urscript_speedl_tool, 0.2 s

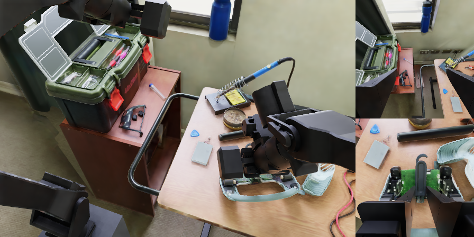R 168 501 317, -4 92 38, 100 0 9, 15. L -88 271 518, 27 65 71, 93 0 -36, 86. Camera 554, 0 74 68, 100 0 0

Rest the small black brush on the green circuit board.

speedl(in_tool([-0.009, 0.000, 0.011, 0.00, 0.00, 0.00]), a=5) # right
rq_move(228) # right
speedl(in_tool([0.000, 0.000, 0.000, 0.00, 0.00, 0.00]), a=5) # left
rq_move(0) # left
